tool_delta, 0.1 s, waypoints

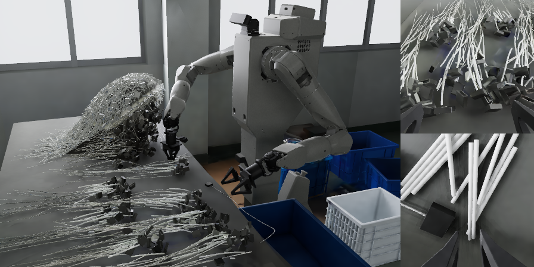R -157 853 1940, 0 100 0, 70 0 -72, 21. L 112 726 1371, -86 38 -33, -35 2 94, 89. Camera 872, 0 34 94, 100 0 0

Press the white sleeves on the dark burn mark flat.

R501502503500500500493 L500501500500499499500
